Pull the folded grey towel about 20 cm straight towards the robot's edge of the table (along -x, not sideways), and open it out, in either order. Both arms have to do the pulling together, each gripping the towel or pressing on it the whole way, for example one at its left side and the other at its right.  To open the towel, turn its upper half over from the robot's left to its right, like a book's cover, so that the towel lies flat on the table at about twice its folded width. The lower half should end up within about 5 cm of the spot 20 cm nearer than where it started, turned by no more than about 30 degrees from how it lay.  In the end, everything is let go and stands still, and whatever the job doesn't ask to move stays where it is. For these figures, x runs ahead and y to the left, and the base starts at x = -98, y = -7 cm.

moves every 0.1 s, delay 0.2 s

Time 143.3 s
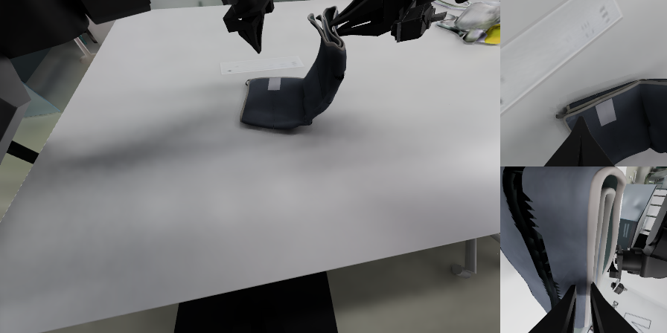C561 R541535343423555531445417510014e629497272 L509557373535593507584472454000e438502313

R532497499504503511490e520521473 L514515508
R533503501503505510490e516520476 L510519502
R532497500506502515490 L507522502
R535503502503504511490 L507522500
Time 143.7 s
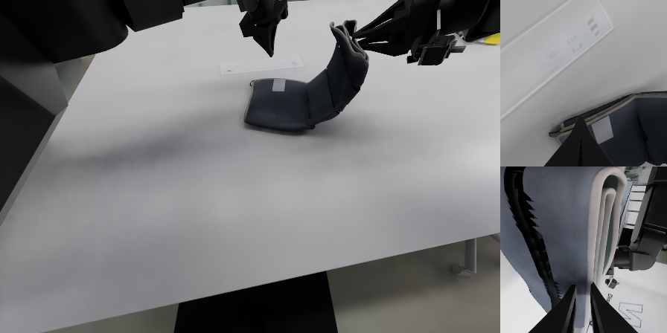C561 R547537341413538531462408505014e635505264 L515561376535593507584472454000e446505315

R537508505502506510490 L506521497
R532505502504503513490 L506518497
R534512502502504511490 L504517497
R531511504502505508490 L501516496
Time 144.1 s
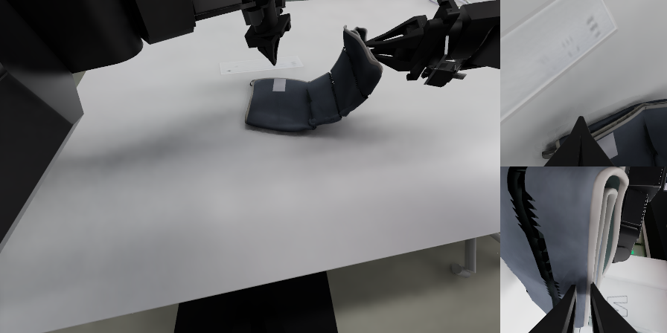C561 R557542339407519531480402502014e638512259 L519567376535593507584472454000e449508316

R525508503502504506490 L499512496
R523508503501504504490 L498508496
R523508503501504502490 L498507497
R521508502501503501490 L498508496
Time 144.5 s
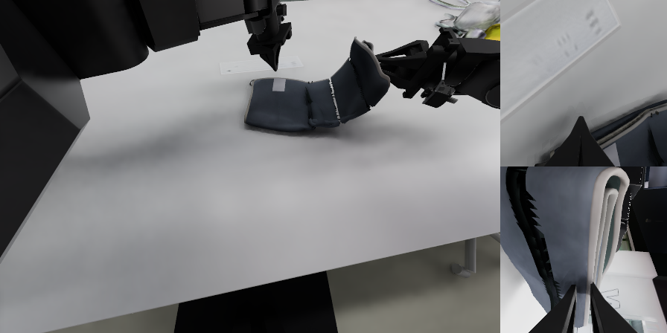C561 R562547339406508532492400501014e639516258 L519570376535593507584471455000e450510316

R520506502500503501490 L497508496
R518506502500504500490 L497508496
R518507502500504500490 L496508497
R518508501499503500490 L496508497
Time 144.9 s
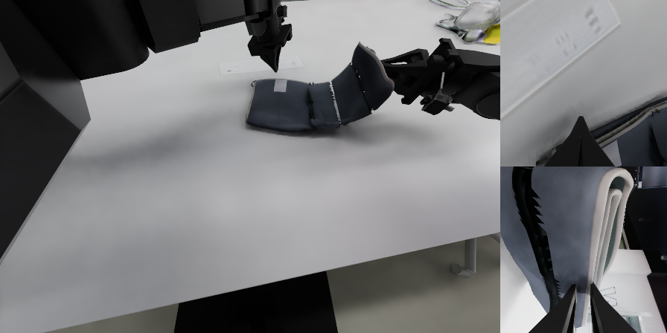C561 R565549339405503532496400500014e639518258 L520571375536593507584471454000e450510316

R519509503499503500490 L496508496
R517507503499503499490 L496507497
R515506503499504498490 L496506497
R512504502500503497490 L496506498
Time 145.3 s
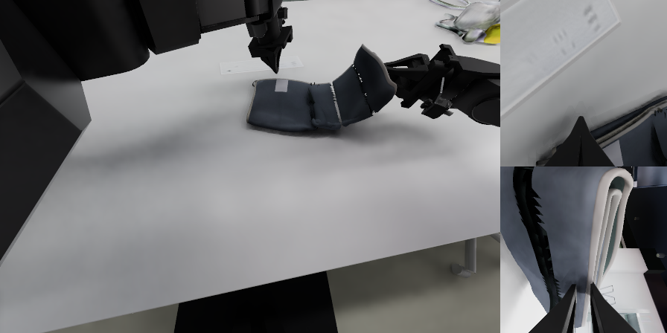C561 R567550339405500532500400500014e639519258 L520572374536593507584471454000e450511316

R512504502500503497490 L496506498
R512503502500503497490 L496504499
R512504502500503497490 L495502500
R511503502500503498490 L495500501
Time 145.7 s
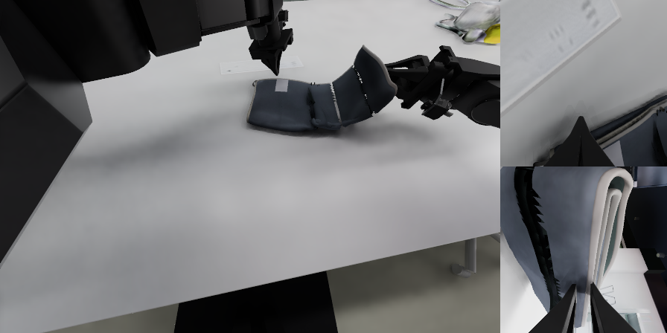C561 R567550338405500532499400499014e639519258 L521573374535593506584471454000e450511316

R508502502 L496500501
R505502501
R503501500
R502500500
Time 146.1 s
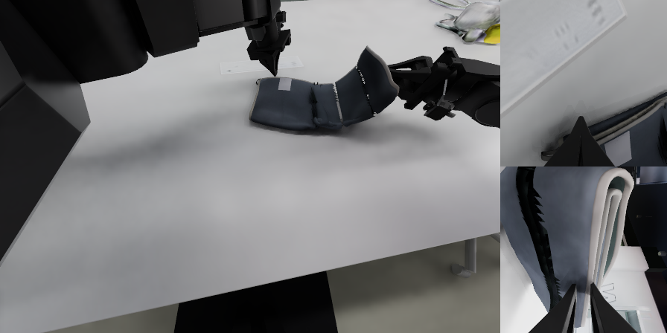C561 R569551339406502534498400500014e640519257 L519573374535593506584472454000e449511316

hold
hold
hold
L500500498
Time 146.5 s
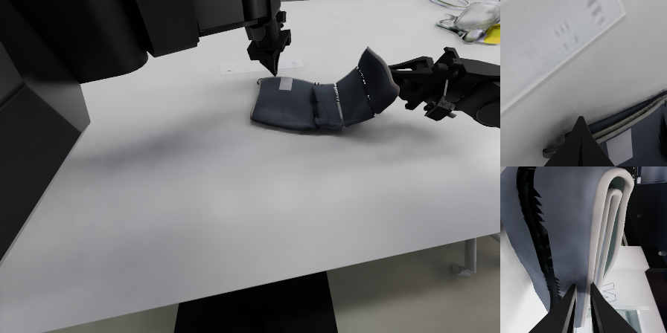C561 R570551339406502535498400500014e640518257 L519573374535593506584472454000e449511316

L499500496
R501500497 L500500493
R501500494 L501500491
R502500487 L503499485
R502499481 L504499479
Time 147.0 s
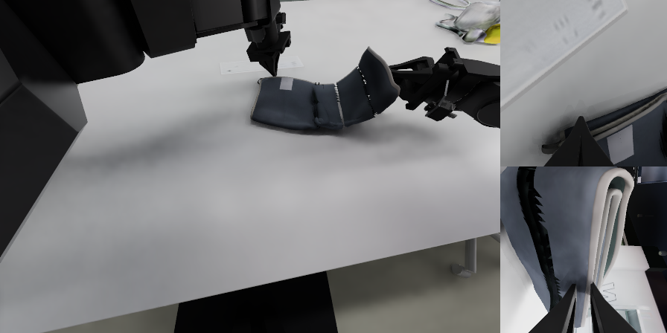C561 R570551338406502535497400500014e640518255 L519573372535593508585472455000e447511316

R503500473 L506499471
R502500468 L508499466
R502500466 L510499463498503499500
R500500466 L511499462498504499500
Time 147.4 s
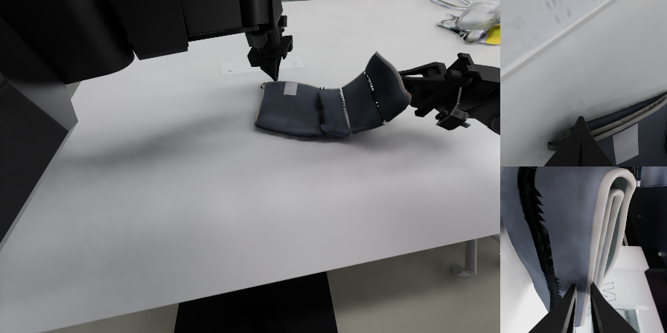C561 R573551330407503536496400499015e642516248 L520574365534593509586473456000e443511315

R499500465 L511499461499504500500e492507499
R498500465499497501490 L512499460498503500500e493509499
R498500465499497501490 L513501460498503498500
R497499465499498502490 L512502460498503498500
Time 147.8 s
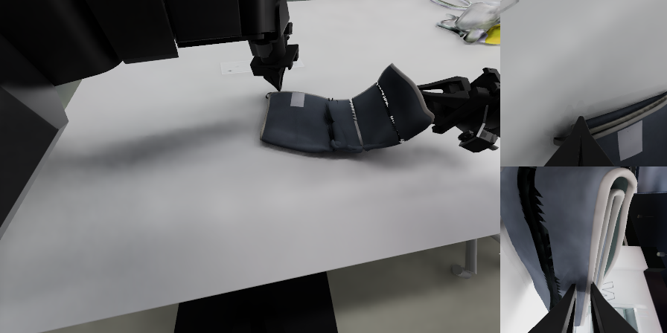C561 R576551319407503537496400499015e645513238 L522573353533594510586474456000e439512315

R497499465499498502490 L511503458497504499500
R497499465499497501490 L511504459497504499500
R495499478499497501490 L509503470497503499500
R495498480499497502490 L508504472496503499500
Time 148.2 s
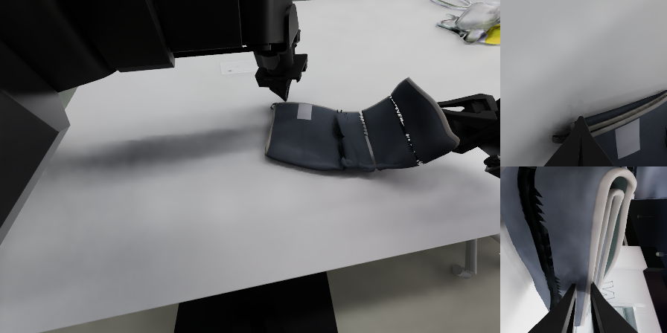C561 R579552307407504538496400499015e645510229 L524572341534593511586474455000e438514315

R494498480500497502490 L508504473497502499500
R496498478 L509505471497503499500
R494498484 L508505477496503500500
R494497487 L507505480496503500500e504512501
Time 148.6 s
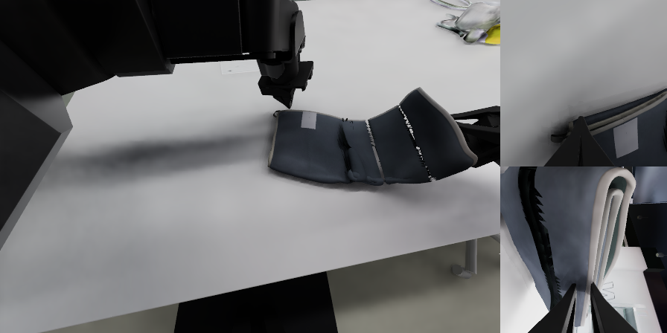C561 R580552300407504537496400500015e645508224 L526572335535593511585473455000e437515315

R494497488 L506505481497502500500e504513501
R495497487 L508505480498502499500
R494497488 L508504481497503500500
R494497490 L508504482497503500500
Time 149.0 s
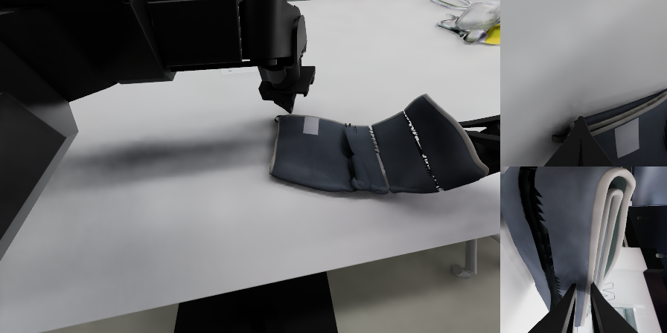C561 R580552297407504537496400500015e645507221 L526572331535593510586473456000e437517315

R494497490 L508505482497502500500
R495497489 L510504481497503499500
R495497491 L510504483497503499500
R494497495 L509504486497503500500
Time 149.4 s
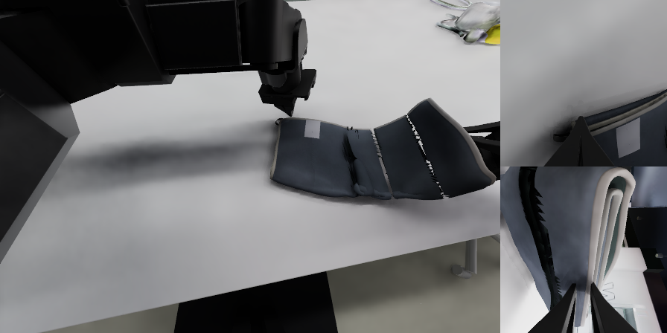C561 R581552294407503537496400500015e645506219 L526572329535593510586473456000e437518315

R493497497 L509504488497503500500
R493497497 L509504488497503500500
R493497497 L509504488497503500500
R493496497 L509504488497503500500
R494497497 L508504489497503500500
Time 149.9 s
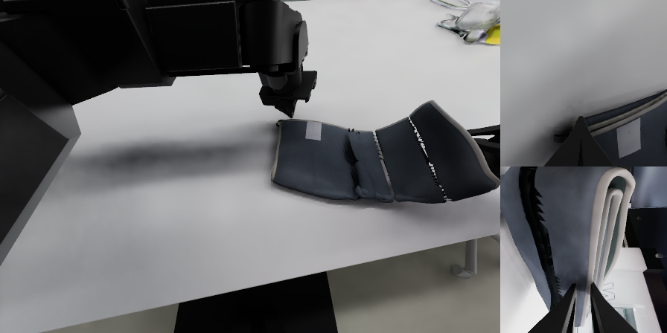C561 R581552293407504537496400500015e645505218 L526573328535593511586473456000e437518315

R494497498 L508504489497503500500
R494497498 L508504489497503500500
R494497498 L508504489497503500500
R494497498 L508504489498502500500
R494497498 L508504489498502500500
R494497498 L508504489497503500500
R495497499 L506503490497503500500
R495497499 L506503490498503500500
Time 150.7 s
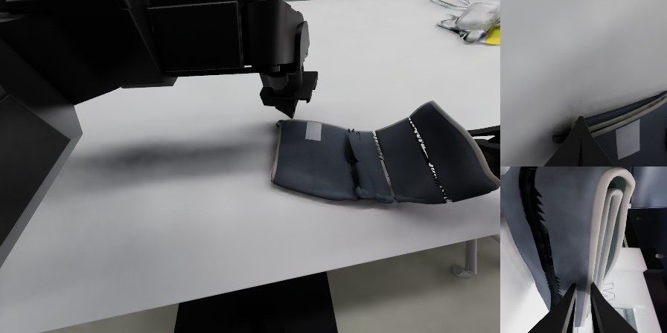C561 R581552293407504537496400500015e645505218 L526573328534593510586473457000e438518315

R494497499 L506503491498502500500
R495497499 L506503491
R494497499 L506503491
R495497500 L506503492498503500500
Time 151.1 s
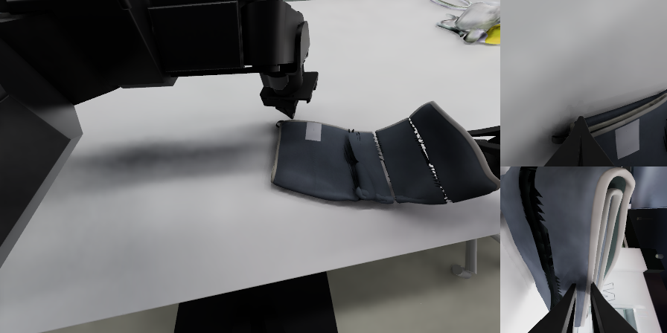C561 R581552293407504536496400500015e645505218 L526573328534593510586473457000e438518315

R495497499 L506503492498503500500
R495497500 L505503493
R494497500 L504503493
R495497500 L504503494
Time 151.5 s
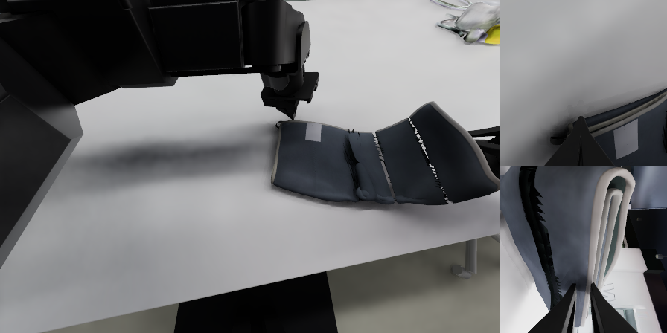C561 R581552293407504536496400500015e645505218 L527573327535593509585472456000e438519315

R494497499 L504503494
R494497500 L504503494
R494497499 L504503494
R494497499 L504503494
R494497499 L504503494
R494497499 L504503494
R494497499 L504503494
R494497499 L504503494
R496498499500499500514 L504503495
R497499499500499498506 L504502495
R499500499500499497524 L504502496
R502495501502499497519 L499497505
R506498501502500494523 L496495509502498500500
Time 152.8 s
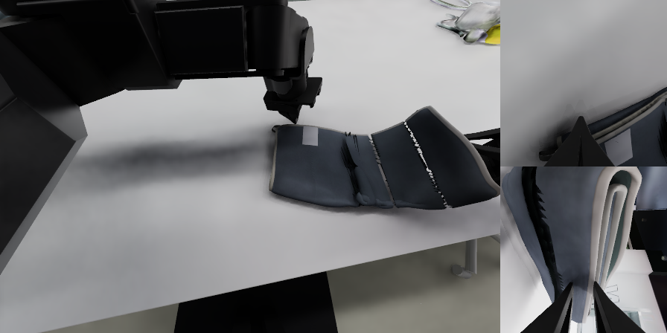C561 R581555292407508535492400503029e645505217 L529574324535594505584471454000e439519315

R508500503502500492514 L496495510502498500500
R512500504503500491516 L496493511502498500500
R514500505503500490510 L496491512503497500500
R518497505503501491505 L496480514503497500500
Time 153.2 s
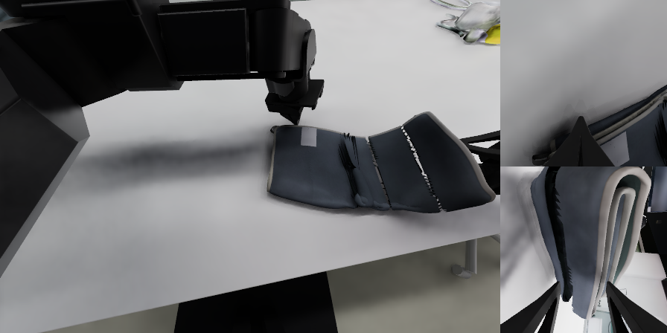C561 R584560290408521533480402506055e644504215 L529574323535594504584471453000e440519315

R520493505504501492500 L497470514502498499500
R524490504504501492500 L493460516504498499500
R527485505504501493500 L489453519505497499500
R524476507504501492500 L481453517504496499500
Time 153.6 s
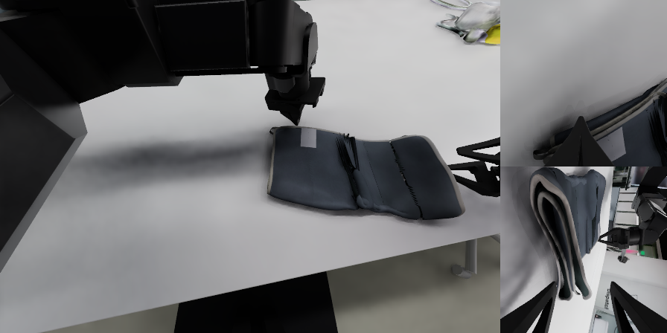C561 R592564288412535532466406509059e643502211 L528570323534594502583471453000e439516315

R520470508505500491500 L473455517504496498500e472479492
R511469508507499494500 L474465516504496498500e472487492
R509464507506500492500 L475464514505496498500
R509456506504499488500e492490479 L472457510504497499500
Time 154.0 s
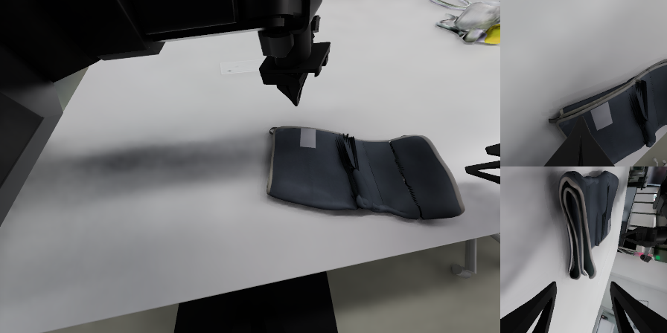C561 R601559288417546532455411510059e641499204 L523557324534594502583471453000e434508313

R508444506506499486500e491489477 L468447513505496498500
R505450502504498485500 L467448514505495498500
R497467502504497493500 L478465511505496498500
R492481503505497499500 L489479510505497498500
